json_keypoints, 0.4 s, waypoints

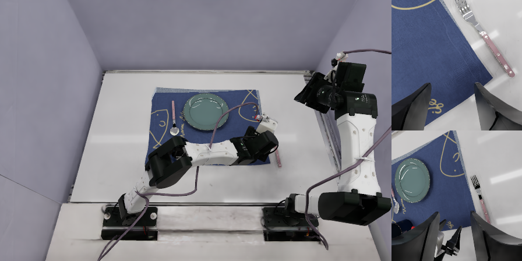R 327 -314 323, 76 5 -65, -23 -91 -35, 44. L 263 -193 102, 68 -42 -60, -51 -86 1, 59. Camera -178 53 960, 51 0 -86, 0 -100 0
{"right": {"points": [236.4, -320.5, 401.6, 334.6, -284.7, 334.4, 319.6, -343.2, 312.1]}, "left": {"points": [180.9, -142.7, 174.8, 242.4, -226.5, 102.9, 282.9, -158.9, 101.9]}}

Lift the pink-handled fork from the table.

{"right": {"points": [248.5, -405.1, 356.3, 359.9, -374.3, 310.8, 353.4, -436.7, 297.8]}, "left": {"points": [150.0, -243.1, 126.2, 216.0, -328.8, 60.9, 257.4, -261.5, 62.2]}}
